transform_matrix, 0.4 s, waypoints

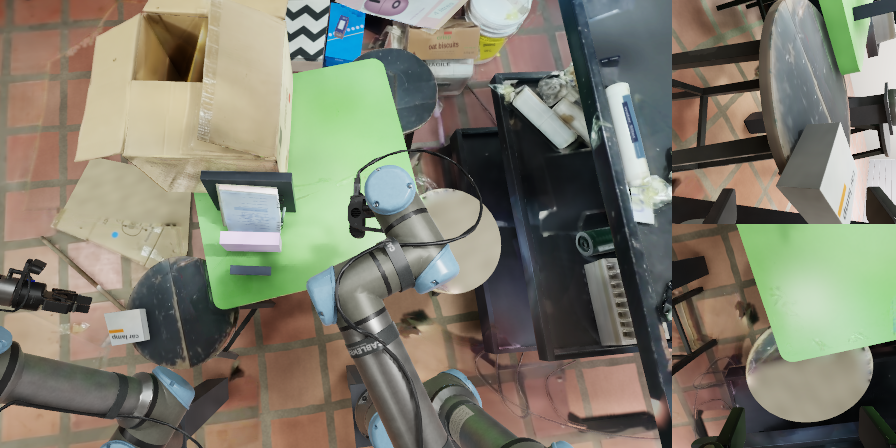R 442 -356 378, -3 -25 -97, 99 -13 1, 75. L 368 478 45, -25 -85 -46, -31 -38 87, 85. Camera 286 -150 1270, 20 -7 -98, -10 -99 5
right matrix: 0.130 0.991 -0.029 0.442 0.958 -0.133 -0.255 -0.356 -0.256 0.005 -0.967 0.378; gripper: 0.075
left matrix: 0.917 -0.308 -0.254 0.368 -0.363 -0.377 -0.852 0.478 0.167 0.874 -0.457 0.045; gripper: 0.085

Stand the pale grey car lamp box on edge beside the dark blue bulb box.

right matrix: 0.132 0.991 -0.028 0.442 0.957 -0.134 -0.255 -0.357 -0.257 0.007 -0.966 0.378; gripper: 0.076
left matrix: 0.965 -0.043 -0.259 0.346 -0.261 -0.051 -0.964 0.482 0.028 0.998 -0.061 0.023
